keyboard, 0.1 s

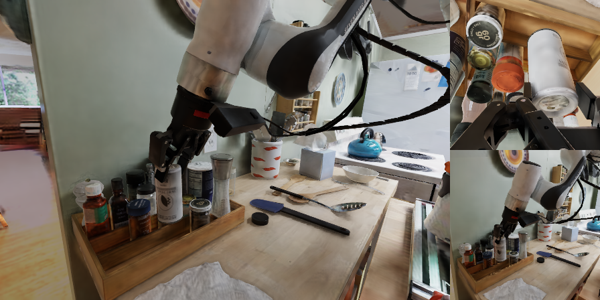R -102 135 383, -37 91 20, -48 -1 -88, 51. Camera 331, 1 22 98, 100 -4 0

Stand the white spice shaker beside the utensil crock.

> d26 r4 w5 e4 x40
